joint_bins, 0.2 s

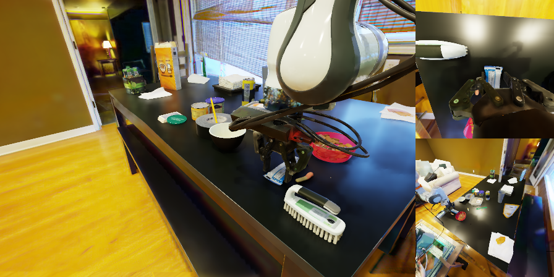R joints 29 28 -4 -149 24 177 91, 383 135 16, 0 0 -100, 100 0 0, 57. Camera 154 506 322, 73 -53 -44, -61 -79 -6

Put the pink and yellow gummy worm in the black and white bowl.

130 126 126 127 128 127 128 166
